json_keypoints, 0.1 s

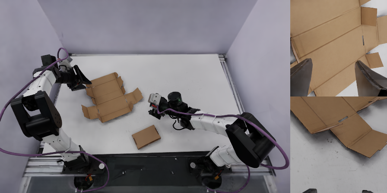R 282 -25 100, 43 78 -44, 90 -33 29, 48. L 402 334 145, 52 -46 -72, 17 -77 61, 46. Camera -110 9 862, 51 0 -86, 0 -100 0
{"right": {"points": [230.0, -119.3, 153.4, 251.6, -13.9, 90.5, 312.4, -36.4, 110.1]}, "left": {"points": [339.7, 388.9, 232.2, 407.6, 308.6, 165.6, 396.6, 359.7, 125.4]}}

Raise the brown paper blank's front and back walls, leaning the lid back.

{"right": {"points": [240.3, -87.0, 162.1, 250.7, 20.9, 102.3, 304.2, 14.3, 130.7]}, "left": {"points": [350.3, 416.0, 221.6, 410.7, 332.7, 153.5, 398.1, 374.5, 115.7]}}
